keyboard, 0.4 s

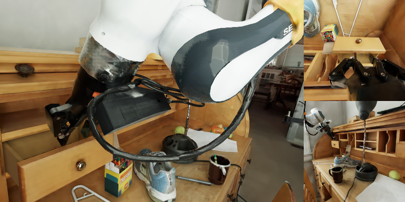R -141 172 334, -43 85 30, -59 -1 -80, 42. Camera 436, 2 25 97, 100 -9 0

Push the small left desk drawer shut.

> d6 f37 s4 i2 j2
